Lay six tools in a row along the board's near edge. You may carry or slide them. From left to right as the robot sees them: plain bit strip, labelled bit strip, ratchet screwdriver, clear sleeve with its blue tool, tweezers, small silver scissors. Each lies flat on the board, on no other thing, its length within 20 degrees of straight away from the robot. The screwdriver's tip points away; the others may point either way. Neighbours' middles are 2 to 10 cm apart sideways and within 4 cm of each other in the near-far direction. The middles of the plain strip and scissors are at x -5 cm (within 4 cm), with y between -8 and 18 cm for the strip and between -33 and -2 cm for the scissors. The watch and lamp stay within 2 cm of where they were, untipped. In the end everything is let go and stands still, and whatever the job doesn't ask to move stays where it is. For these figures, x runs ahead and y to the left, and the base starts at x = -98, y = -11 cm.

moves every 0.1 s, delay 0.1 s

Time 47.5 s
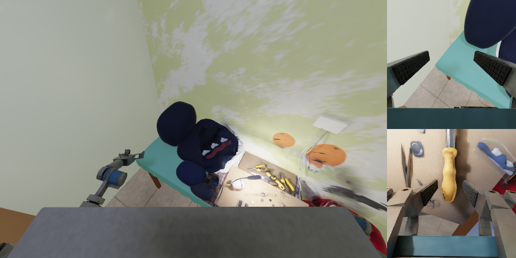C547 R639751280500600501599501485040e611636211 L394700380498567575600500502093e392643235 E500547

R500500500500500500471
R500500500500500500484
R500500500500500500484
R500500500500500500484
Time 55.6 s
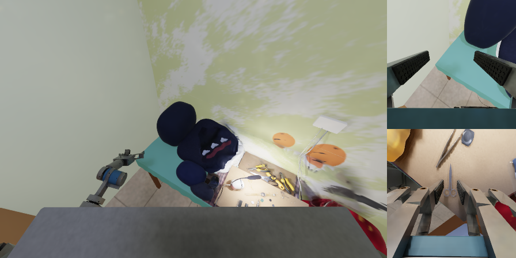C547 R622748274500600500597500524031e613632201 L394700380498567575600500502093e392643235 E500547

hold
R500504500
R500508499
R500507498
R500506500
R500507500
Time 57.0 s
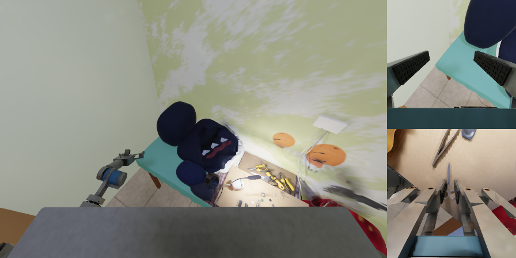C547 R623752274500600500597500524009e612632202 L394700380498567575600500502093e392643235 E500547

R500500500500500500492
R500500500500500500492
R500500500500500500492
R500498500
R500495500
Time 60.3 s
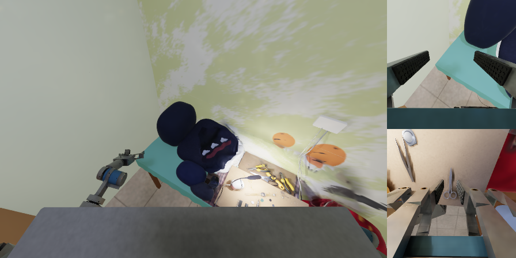C547 R633749269500600501589500454030e607632200 L394700380498567575600500502093e392643235 E500547

R498505496500501500500
R499503498
R500504499
R500505500
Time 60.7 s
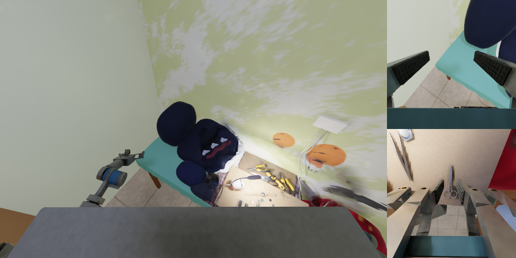C547 R633750268500600500588500453030e607632200 L394700380498567575600500502093e392643235 E500547

R500504500
R500504500
R500504500
R500503500
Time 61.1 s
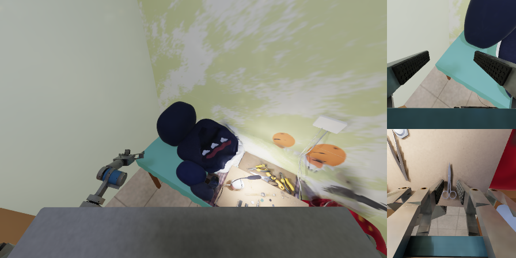C547 R633752268500600500588500453030e606633200 L394700380498567575600500502093e392643235 E500547

hold
R500500500500500500469
R500500501500500500469
R500500501500500500482
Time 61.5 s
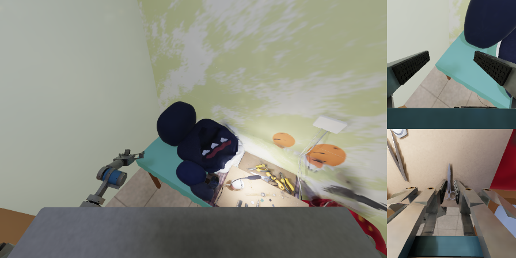C547 R633752268500600501588500453009e606633200 L394700380498567575600500502093e392643235 E500547

R500500500500500500492
R501500500500500500492
R501500500500500500492
R500498500
R499495500
R502493503
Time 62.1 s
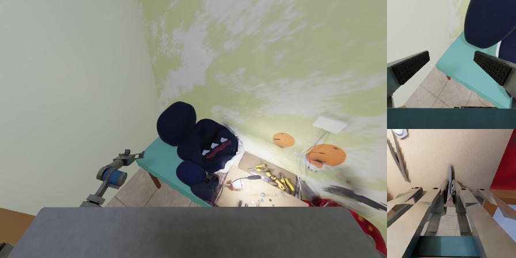C547 R633752268500600501588500453009e607633200 L394700380498567575600500502093e392643235 E500547

R503492506500498500492
R502495504
R501498501
hold
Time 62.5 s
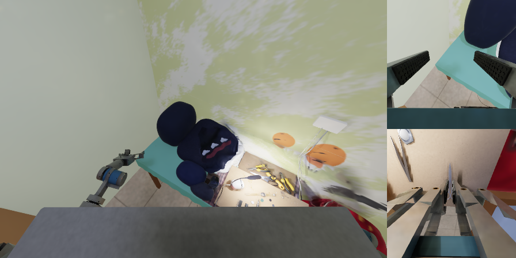C547 R634750269500600500589500455009e607633201 L394700380498567575600500502093e392643235 E500547

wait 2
R499501501
R499502502
R500504501
R500505500
R500505500
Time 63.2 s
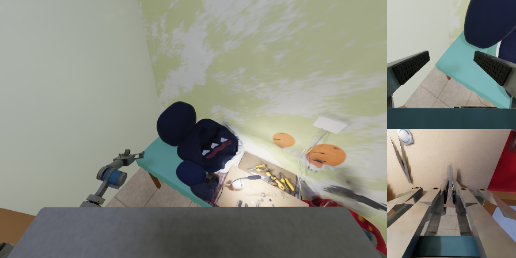C547 R634751270500600501589500454009e607633201 L394700380498567575600500502093e392643235 E500547

R500504500
R500503500
hold
R500501500500500500520
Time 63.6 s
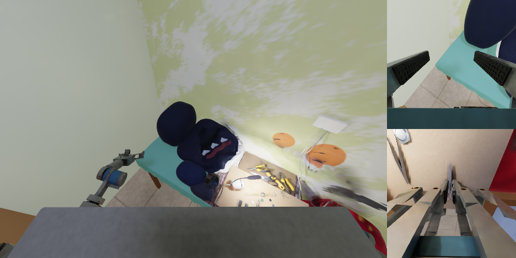C547 R634752270500600501589500454009e607633202 L394700380498567575600500502093e392643235 E500547

R500500501500500500520
R500500500500500500516
hold
hold
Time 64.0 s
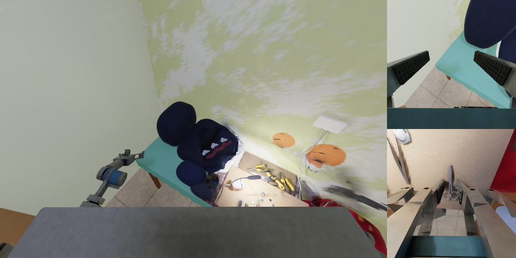C547 R634752270500600501589500454026e607633202 L394700380498567575600500502093e392643235 E500547

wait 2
R500497500
R500495500
R500491501500495500507
R500488500500490500507
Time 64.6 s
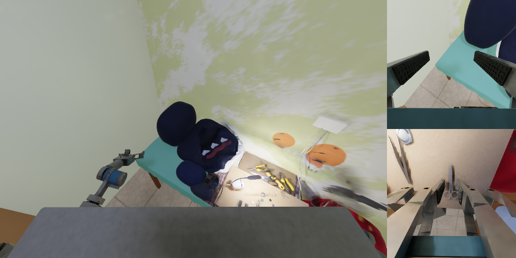C547 R634750270500600501590500457028e608633201 L394700380498567575600500502093e392643235 E500547

R501488499500494500505
R500488499
R500493500
hold
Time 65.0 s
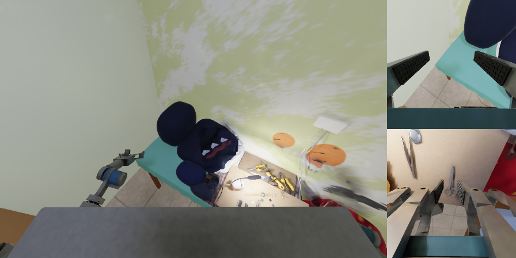C547 R633745270500600501593500463031e609632200 L394700380498567575600500502093e392643235 E500547

hold
hold
R487502512e498505508
R460506539500500501500e492515528
R444504560e489520544
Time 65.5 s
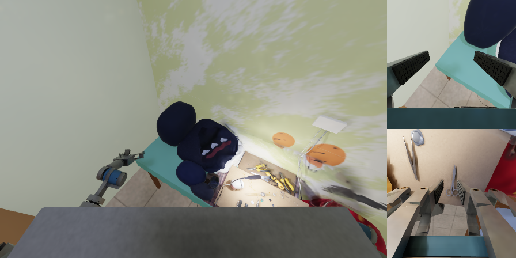C547 R623747280499600500592501461032e608634206 L394700380498567575600500502093e392643234 E500547

R457499552e491515538
R483498524e496506517
R498499505
hold
